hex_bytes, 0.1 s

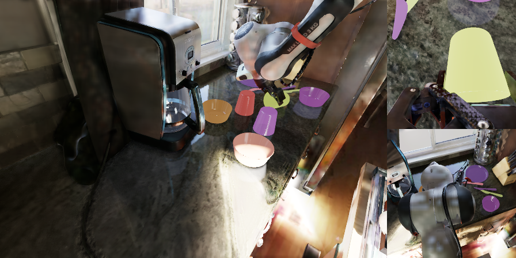R 348 402 741, 56 80 22, 36 0 -93, 75. Camera 442, 1 61 79, 100 -2 0

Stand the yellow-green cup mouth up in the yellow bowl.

80080080080080080099A
